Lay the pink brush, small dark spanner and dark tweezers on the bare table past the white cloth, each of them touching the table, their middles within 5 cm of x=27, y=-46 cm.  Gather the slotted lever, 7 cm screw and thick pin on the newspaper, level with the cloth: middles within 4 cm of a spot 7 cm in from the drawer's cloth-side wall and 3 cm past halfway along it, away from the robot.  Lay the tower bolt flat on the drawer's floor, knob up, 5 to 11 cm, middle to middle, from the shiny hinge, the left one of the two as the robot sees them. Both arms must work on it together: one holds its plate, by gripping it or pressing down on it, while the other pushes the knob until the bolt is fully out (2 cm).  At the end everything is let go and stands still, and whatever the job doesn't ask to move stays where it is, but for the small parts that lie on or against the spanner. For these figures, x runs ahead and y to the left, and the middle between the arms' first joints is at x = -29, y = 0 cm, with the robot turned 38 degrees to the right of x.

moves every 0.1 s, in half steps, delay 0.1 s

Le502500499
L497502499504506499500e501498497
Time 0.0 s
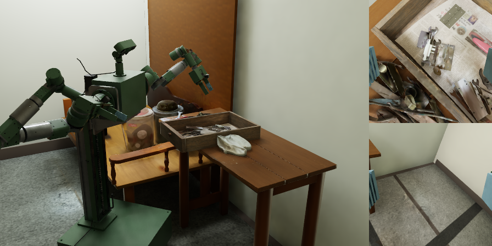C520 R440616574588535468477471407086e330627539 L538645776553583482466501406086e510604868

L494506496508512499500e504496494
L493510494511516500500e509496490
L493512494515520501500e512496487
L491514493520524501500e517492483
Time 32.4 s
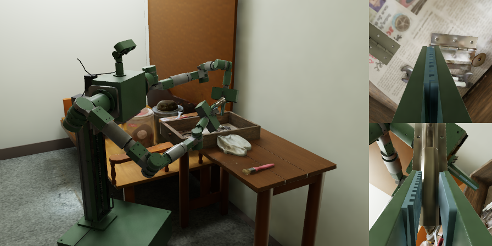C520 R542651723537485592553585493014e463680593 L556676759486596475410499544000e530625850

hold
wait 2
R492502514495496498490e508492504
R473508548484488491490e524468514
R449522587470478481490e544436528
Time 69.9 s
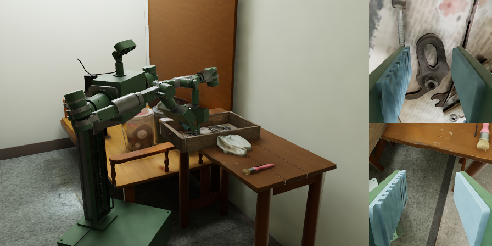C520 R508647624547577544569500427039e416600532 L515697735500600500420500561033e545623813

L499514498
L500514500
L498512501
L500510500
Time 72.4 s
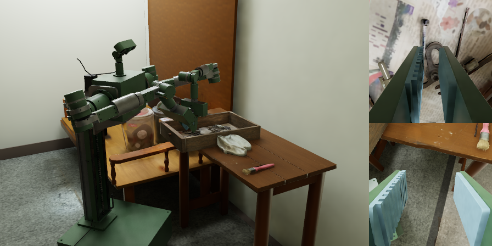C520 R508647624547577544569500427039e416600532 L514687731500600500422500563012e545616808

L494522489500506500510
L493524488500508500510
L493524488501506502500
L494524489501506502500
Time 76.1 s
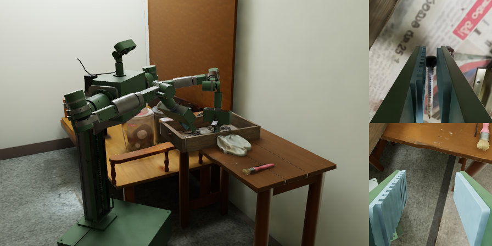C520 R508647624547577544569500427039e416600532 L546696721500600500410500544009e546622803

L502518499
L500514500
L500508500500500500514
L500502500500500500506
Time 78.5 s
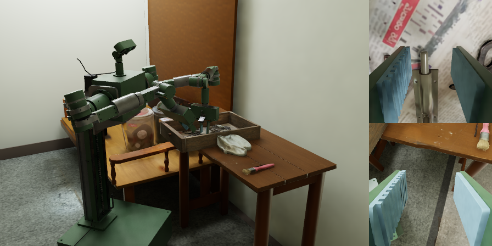C520 R508647624547577544569500427039e416600532 L526693728500600502412499548032e546620806

L440518533e498512518
L479506512e498506507
L496500501
hold
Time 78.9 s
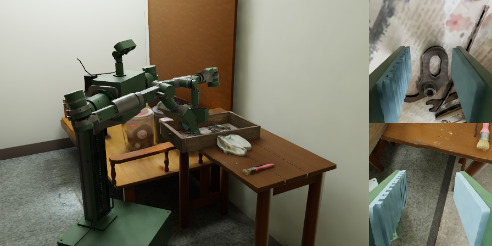C520 R508647624547577544569500427039e416600532 L515696733500600501413499550032e545622810

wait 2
L495508493
L489518487
L493512492
L497510497
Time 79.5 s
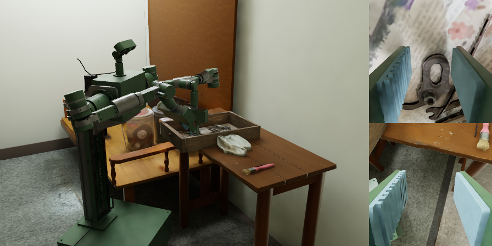C520 R508647624547577544569500427039e416600532 L514697732500600501413500549032e546623808

L497514497
L497514499
L500510500
L504506505
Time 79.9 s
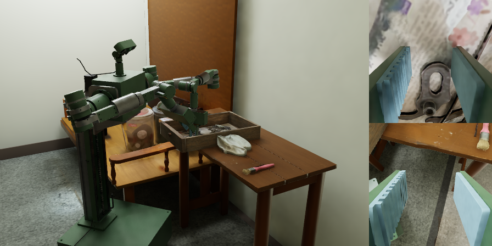C520 R508647624547577544569500427039e416600532 L514700731500600500413500549032e546625807

L508502510
L508500510
L508500510
L507502506500500500468
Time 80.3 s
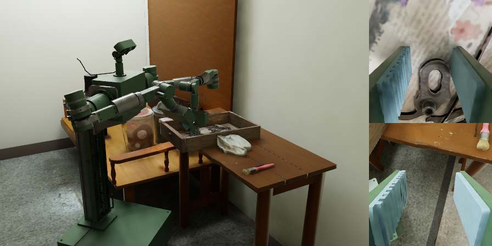C520 R508647624547577544569500427039e416600532 L515701733500600500413500549032e546625809

L503502501500500500468
L500500500500500500477
L500500500500500500477
L500500500500502500477
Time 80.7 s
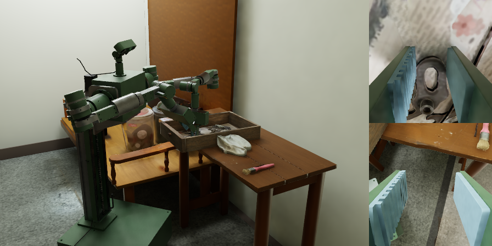C520 R508647624547577544569500427039e416600532 L515701733500600500413500549025e545625810

L500464500
L500430500
L502420499
L500420500
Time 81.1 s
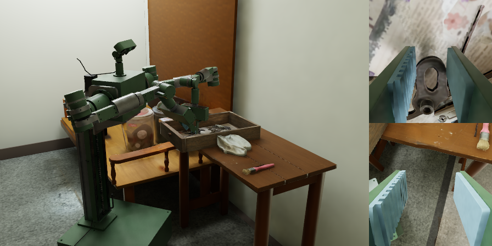C520 R508647624547577544569500427039e416600532 L515692734499600501413499550025e545620810

L502454499
L502488499
hold
hold
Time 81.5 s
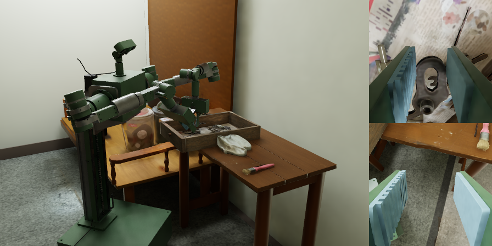C520 R508647624547577544569500427039e416600532 L515683733500600500413500549025e544614811

L513502489e501502496
L551510464498496501490e503512486
L595522444497494503490e505522479
L626536443499494503490e507526472
L635544455502494499490e505528468
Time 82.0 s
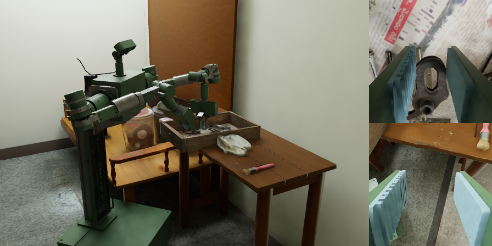C520 R508647624547577544569500427039e416600532 L531687725499600499412499547025e545617808

L618544474503494497490e505526473
L575530490e503516484
L526512497e501506496
L504502499
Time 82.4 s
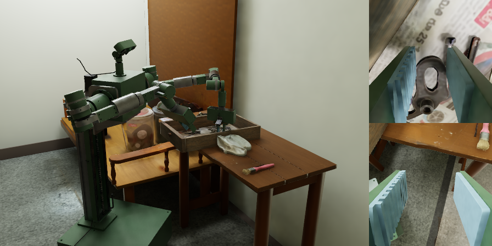C520 R508647624547577544569500427039e416600532 L552694721500600501410500544025e546622803

hold
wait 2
L500510500
L500524500
L500518500
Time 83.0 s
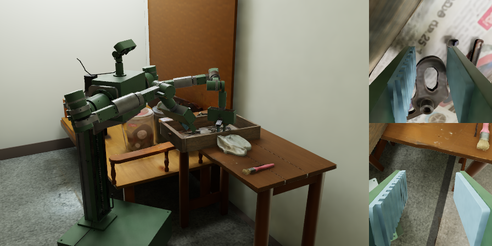C520 R508647624547577544569500427039e416600532 L552695720500600500410500544025e546622803

L500510500
L500510500
L500506500500500500514
L500502500500500500507
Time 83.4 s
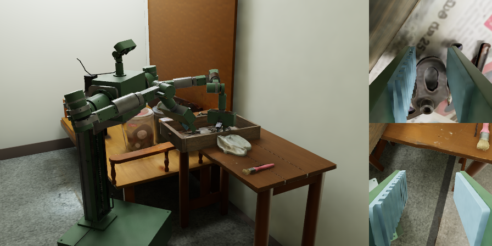C520 R508647624547577544569500427039e416600532 L552698720500600500410500545027e546624803

hold
hold
hold
hold
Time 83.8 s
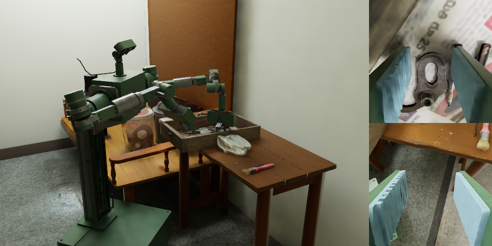C520 R508647624547577544569500427039e416600532 L552698720500600500410500545032e546624803

hold
L500480500
L500460500
L498440505500500500489
L495424510500500500489
L498454507
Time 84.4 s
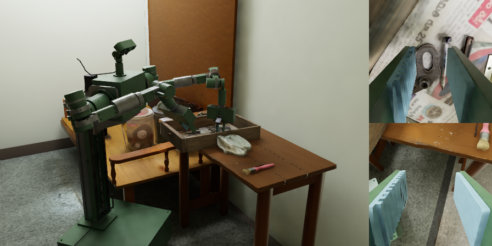C520 R508647624547577544569500427039e416600532 L550690721499600501411499545024e546620803

L501488502
hold
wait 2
L492502501500504500500e501502502
L470508507500518500500e499504509
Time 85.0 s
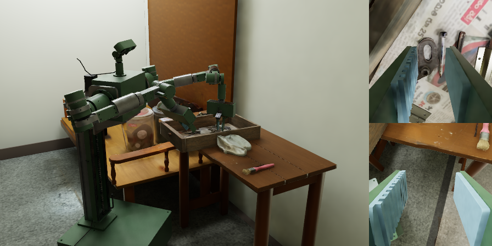C520 R508647624547577544569500427039e416600532 L550685721500600500411500545022e545617804

L443514519500536500500e500508517
L419520529500550500500e498510524
L401524538500560500500e498512529
L393524550500566500500e496514531
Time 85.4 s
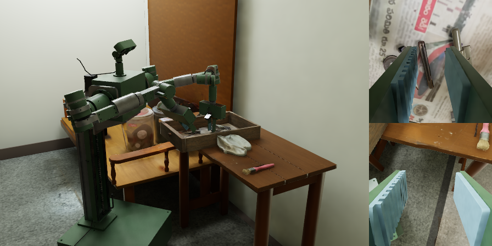C520 R508647624547577544569500427039e416600532 L539688725500600501425499566022e545618807

L390524559500568500500e496516531
L394522564500566500500e496516531
L402520564500562500500e495514527
L418516560500554500500e496510523
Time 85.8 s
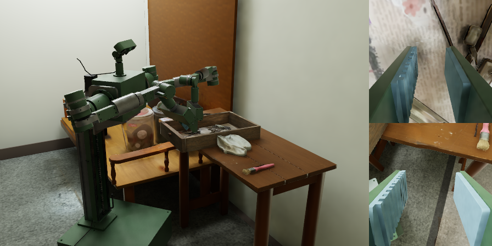C520 R508647624547577544569500427039e416600532 L512693739500600501474499597022e544621814

L439512548500540500500e497508520
L465508528500522500500e498504511
L489504510500508500500e498502507
hold
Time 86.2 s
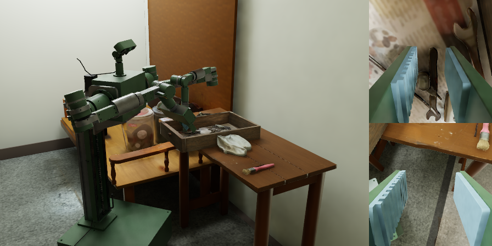C520 R508647624547577544569500427039e416600532 L501696748500600501500499600022e544623818

hold
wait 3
L500502500
L500504500
L500506500
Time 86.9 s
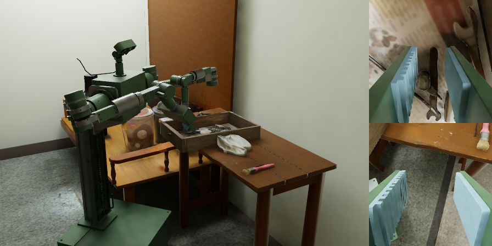C520 R508647624547577544569500427039e416600532 L501696747500600501500499600022e544623818

L500506500e501520502
L501506502e501522502
L499506503500498500500
L498504501
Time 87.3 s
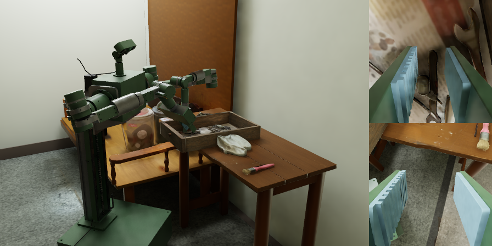C520 R508647624547577544569500427039e416600532 L501697748500600501500499600022e544626818

L500504500
L500506500
L500506500e499520503
Le499522503
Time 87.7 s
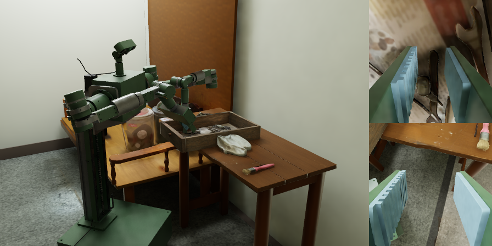C520 R508647624547577544569500427039e416600532 L501698747500600500500500600022e544627818

L500504500
L500504500
L500504500
L500506500
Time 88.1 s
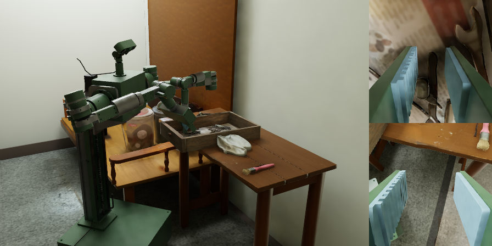C520 R508647624547577544569500427039e416600532 L501699748500600500500500600022e544630818

L500506500
L500506500e498522501
L500504500e498524501
L498506501
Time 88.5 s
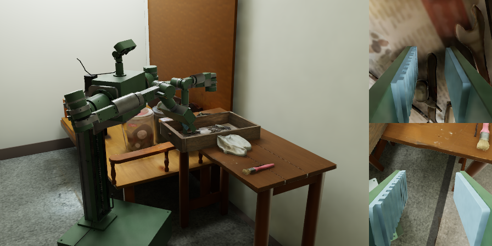C520 R508647624547577544569500427039e416600532 L501700748500600501500499600022e544632818

L498506501
L500504500
L500504500
L500506500
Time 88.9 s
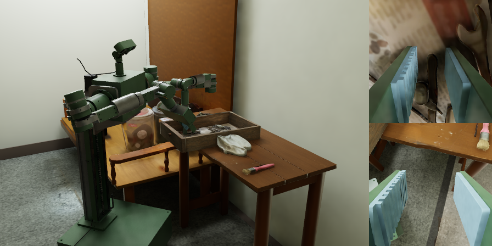C520 R508647624547577544569500427039e416600532 L501701748500600500499500600022e544634818

L500506500e498522501
L500506500e498524501
L500500500
L500500500
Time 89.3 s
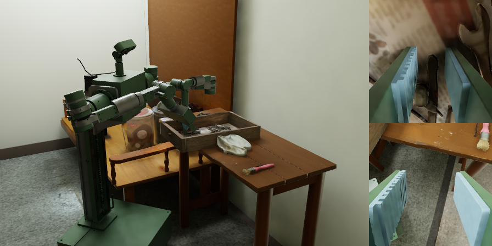C520 R508647624547577544569500427039e416600532 L501701748500600500499500600022e543637819

L498500501
L498498501
L501496502
hold
L500500500500500500479
L500502500500500500479
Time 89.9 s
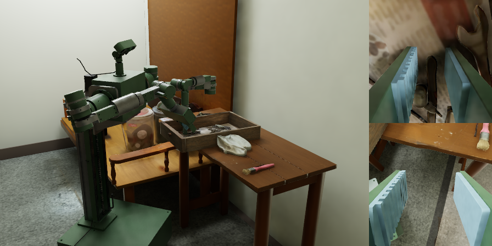C520 R508647624547577544569500427039e416600532 L501701748500600500499500600015e543637818

L500500500500500500493
L500500500500500500494
L500500500500500500494
L494490502511500500494
L492480503523498500494
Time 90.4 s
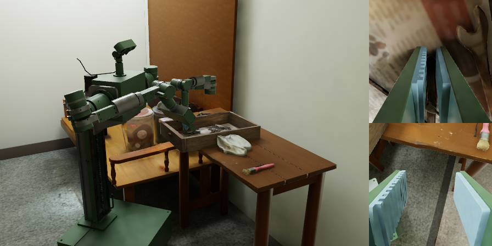C520 R508647624547577544569500427039e416600532 L501701748500600502499498600008e544636816

L489478506532500499494
L486480509534502500494
L486482509535502502494
L489484510536500500494
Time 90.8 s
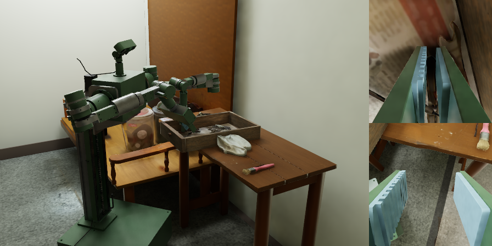C520 R508647624547577544569500427039e416600532 L498697750499597526499474597008e546629799

L492488507532500499494
L497492503528502500494
L499496503515500501494
hold
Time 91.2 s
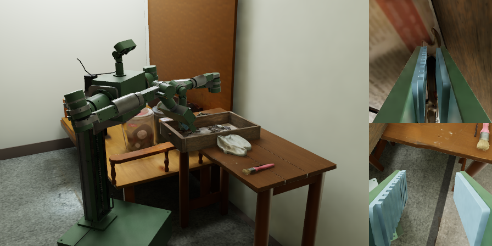C520 R508647624547577544569500427039e416600532 L497695751499589546499454589008e546625785

hold
hold
hold
L510458488487496498494
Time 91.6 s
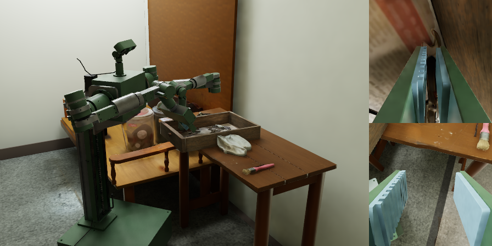C520 R508647624547577544569500427039e416600532 L497695751499588547499453588008e546624785

L518416474473492497494
L523402470469492496494
L524402472467492497494
L524404472467490497494
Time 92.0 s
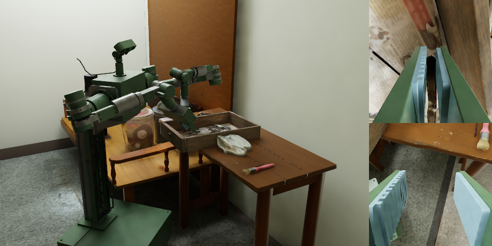C520 R508647624547577544569500427039e416600532 L500678747499595530494470595008e545614794

L521404471469490496494
L521402471469490496494
L523402470467492497494
L513446484482496498494
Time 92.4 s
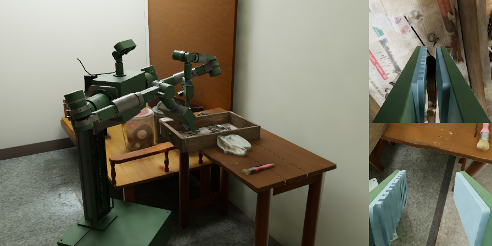C520 R508647624547577544569500427039e416600532 L505656740499600506486494599008e543604806

L504488499
hold
hold
L501500491499498503494e501502496
L503502467496496506494e503502484
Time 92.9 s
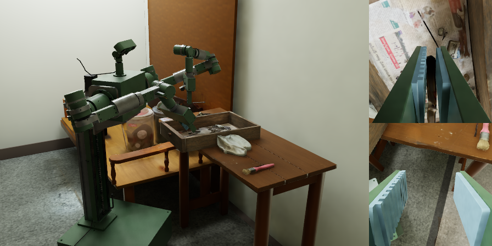C520 R508647624547577544569500427039e416600532 L507651739500600500484500599008e542602809

L510504435493496511494e505504466
L519506406490494514494e507508450
L529514381489490517494e508512435
L542524363488486515494e506516423
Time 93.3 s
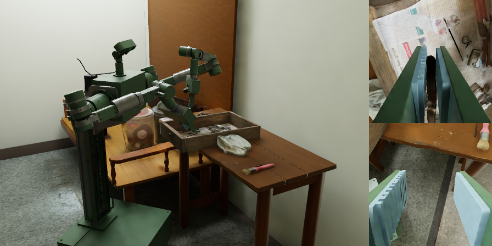C520 R508647624547577544569500427039e416600532 L509652726493600495481503598008e543603803

L556536350488484513494e503520414
L572550342486484509494e501526408
L585562341486482503494e495530404
L596574348487480498494e490532402
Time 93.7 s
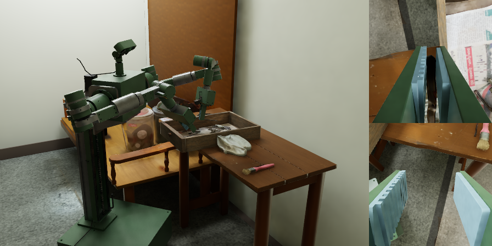C520 R508647624547577544569500427039e416600532 L525661689485597482467512594008e543608783

L605582362488480491494e484534404
L610584377491482486494e478536406
L610580392491486482494e473536410
L604572411492488479494e472534419
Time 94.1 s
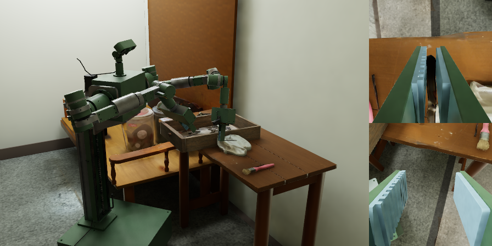C520 R508647624547577544569500427039e416600532 L549678660496596472456523586008e540615763

L595562429494490479494e471532427
L582548445496494478494e471528438
L566534459498496482494e475524449
L547522472499496485494e480518463
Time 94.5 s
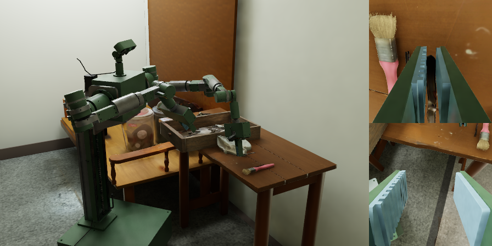C520 R508647624547577544569500427039e416600532 L569690646513594468455534582008e534622749

L526512484499498492494e488510479
L508506493e495504493
hold
hold
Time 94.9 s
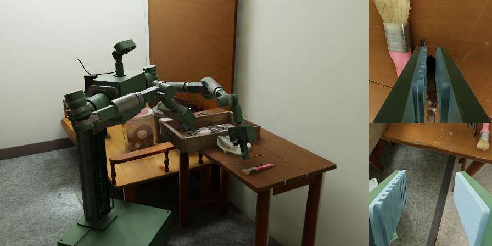C520 R508647624547577544569500427039e416600532 L574693643519593468456537582008e532624744

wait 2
L500512500
L500524500
L500528500
L501528497
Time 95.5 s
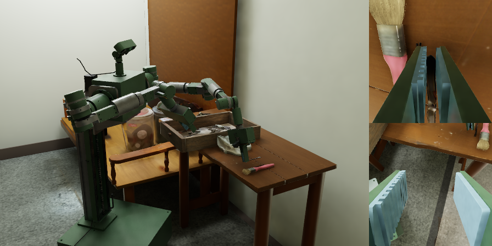C520 R508647624547577544569500427039e416600532 L574696642518593468456537582008e532625744

L502518499
L500510500
L500510500
L500508500500500500514
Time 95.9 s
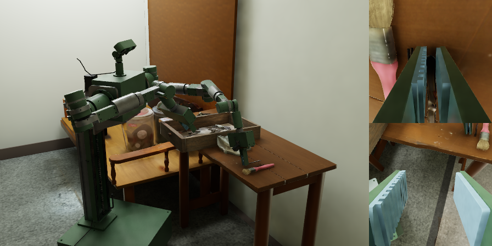C520 R508647624547577544569500427039e416600532 L574700642518593468455537581008e532628744

L500502500500500500509
hold
hold
hold
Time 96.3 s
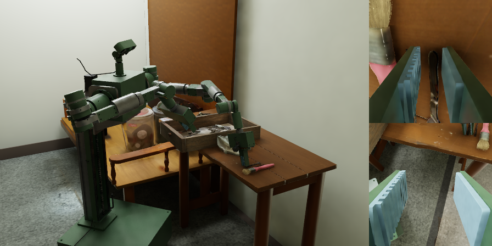C520 R508647624547577544569500427039e416600532 L574700642518593468455537582017e532628744

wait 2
L500480500
L500460500
L494444513500500500522
L487432524500500500522
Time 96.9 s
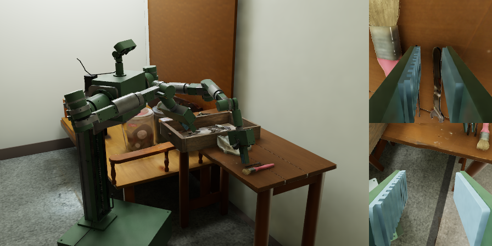C520 R508647624547577544569500427039e416600532 L573696642518593468456537582025e532625745

L489428528499500498531
L489430528499500498524
L489430528500500500532
L489430528500500500523
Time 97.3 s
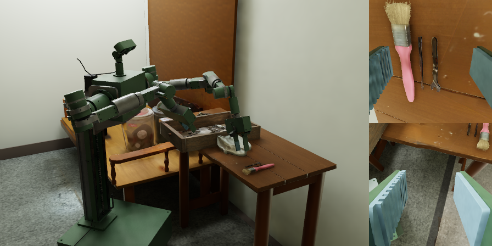C520 R508647624547577544569500427039e416600532 L570681648518593468457537582071e535616751

L493460515500500500508
L499490503
hold
hold
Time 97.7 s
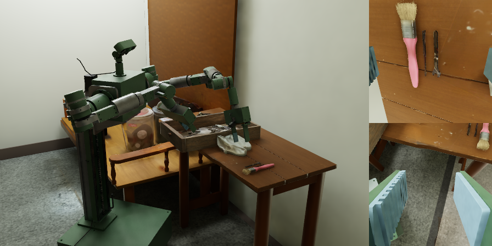C520 R508647624547577544569500427039e416600532 L569673650519593467457538582087e536611755

hold
hold
hold
hold
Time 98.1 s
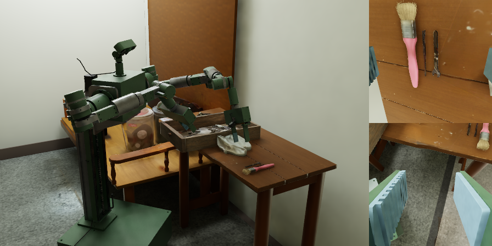C520 R508647624547577544569500427039e416600532 L569673650519593467457538582087e536611755

hold
hold
hold
hold
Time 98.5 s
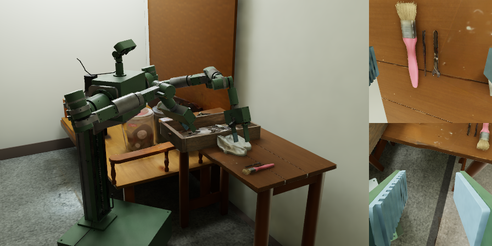C520 R508647624547577544569500427039e416600532 L569673650519593467457538582087e536611755

hold
hold
hold
hold
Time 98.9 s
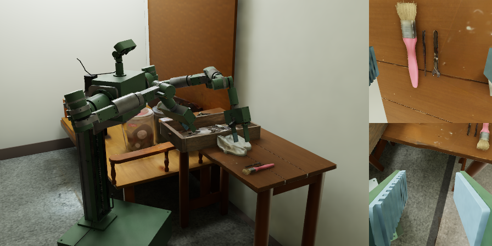C520 R508647624547577544569500427039e416600532 L569673650519593467457538582087e536611755

done
